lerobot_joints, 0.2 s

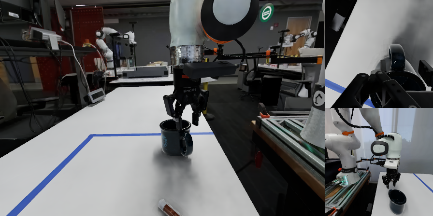R joints -18 2 10 -162 -1 165 49, 360 -49 115, 0 1 -100, 83 55 0, 55. Camera 374 436 310, 11 -95 -28, -99 -11 -4
{"j1.pos": -18.4, "j2.pos": 2.0, "j3.pos": 10.2, "j4.pos": -162.4, "j5.pos": -0.9, "j6.pos": 165.0, "j7.pos": 48.8, "grip.pos": 63}

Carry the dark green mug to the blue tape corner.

{"j1.pos": -18.5, "j2.pos": 3.7, "j3.pos": 9.7, "j4.pos": -162.3, "j5.pos": -2.8, "j6.pos": 166.7, "j7.pos": 50.2, "grip.pos": 62}
